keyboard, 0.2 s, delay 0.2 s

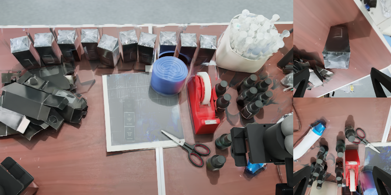R 240 523 91, 0 100 1, -100 0 -4, 89. L -270 604 16, -16 98 14, -63 0 -77, 89. Camera 745, 4 93 36, 100 -4 0

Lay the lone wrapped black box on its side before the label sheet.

L> a4 f18 w2 i3 j3
